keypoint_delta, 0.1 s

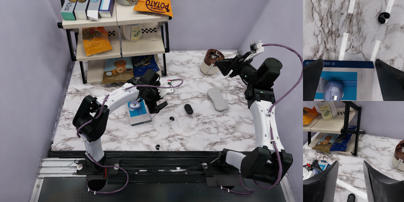R 314 608 559, -53 1 85, 82 27 51, 45. L 30 869 492, 54 83 17, 28 2 -96, 91. Camera 959, 1 86 50, 100 -1 0

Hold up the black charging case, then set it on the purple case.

L528512498520487505512486512
